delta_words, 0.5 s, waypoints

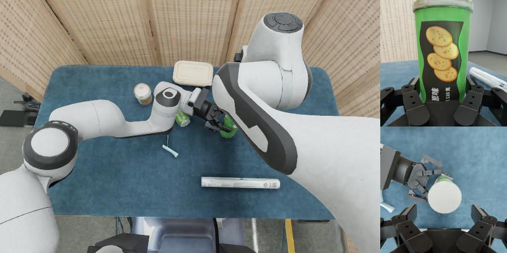R 170 597 314, 1 100 1, 100 -1 -2, 85. L 169 751 318, 90 6 -43, -42 -2 -90, 63. Camera 854, 0 93 37, 100 0 0

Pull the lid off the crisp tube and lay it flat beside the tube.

R right 2 down 34 away 9 tipaway 0 L right 1 near 5 tipaway 1 tipleft 1 close 40
